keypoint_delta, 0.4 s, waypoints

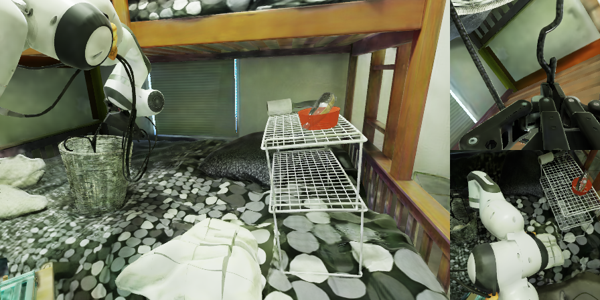R -472 125 1055, -73 12 67, -59 -60 -53, 7. Camera 544, -1 30 95, 100 4 0

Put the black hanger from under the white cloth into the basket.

R502524505497494497505503505
